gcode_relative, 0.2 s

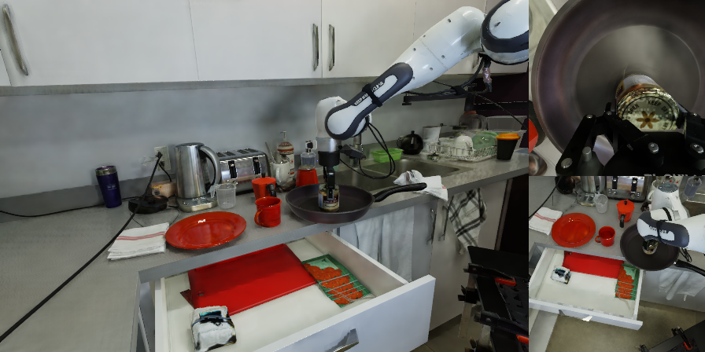R 626 -167 243, 0 0 -100, -40 92 0, 74. Camera 355 708 568, 51 -82 -26, -86 -51 -7

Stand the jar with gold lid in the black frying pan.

G91 G1 X1.3 Y0.2 Z-1.0 A0.0 B0.0 C0.0 S38.8
